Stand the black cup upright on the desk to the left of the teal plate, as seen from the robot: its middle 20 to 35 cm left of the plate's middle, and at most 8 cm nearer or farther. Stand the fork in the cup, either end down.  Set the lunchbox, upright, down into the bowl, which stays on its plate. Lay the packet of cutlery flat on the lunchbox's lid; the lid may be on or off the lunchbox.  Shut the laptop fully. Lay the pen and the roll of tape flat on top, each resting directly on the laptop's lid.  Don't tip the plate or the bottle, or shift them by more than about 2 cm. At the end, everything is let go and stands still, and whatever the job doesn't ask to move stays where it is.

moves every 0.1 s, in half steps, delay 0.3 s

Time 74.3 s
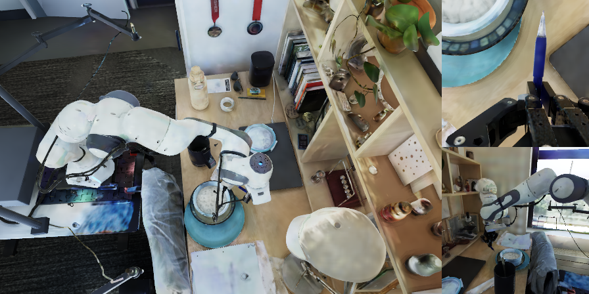C563 R531786346500600504549497587012e419681365

R583526628491442501490
R581554617491450501490
R580574605493454500490
R569588570493464500490
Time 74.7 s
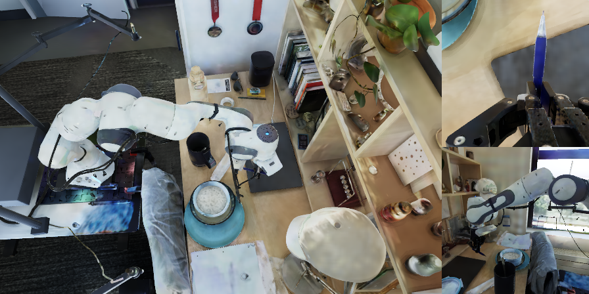C563 R538784371500600503517497598012e422684372

R558596539493474500490
R547586506493482500490
R537574488493488500490
R534554478493494500490
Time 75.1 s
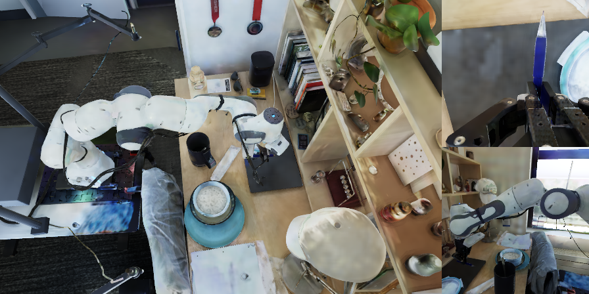C563 R545794391500600503493497600012e429696379

R531542478492498498490
R527530480492500498490
R523524480492502498490
R523520480492502498490
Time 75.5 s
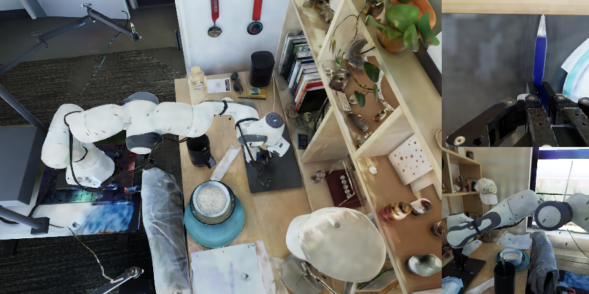C563 R547805394499600503486496599012e432705380

R521518481492502498490
R521514481492502498517
R521510481492502498517
R520506480492502498517
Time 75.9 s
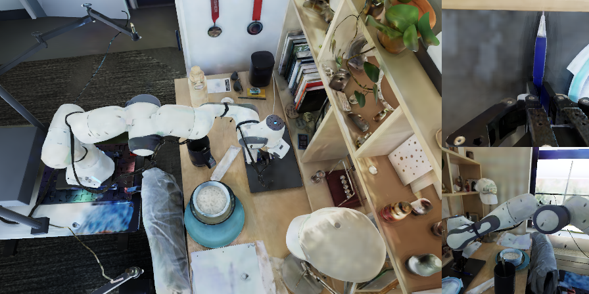C563 R547809393499600503486496599012e433709380

R520506480492502498510
R517506479492502498500
R517506479492502498500
R518502484493502497500
